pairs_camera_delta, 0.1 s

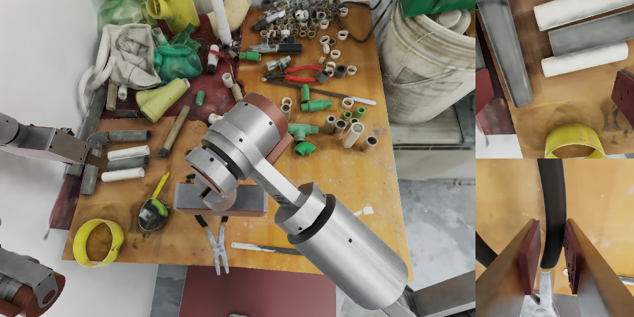R -27 115 533, 0 34 94, 100 3 -1, 16. L -375 7 578, 17 31 94, 97 10 -20, 84. Camera 589, -15 -34 -93

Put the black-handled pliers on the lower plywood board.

R: position x=-29 y=+9 z=+1 rotation rx=+1.1 ry=+2.2 rz=+4.4 grip=-16 | L: position x=+0 y=+0 z=+0
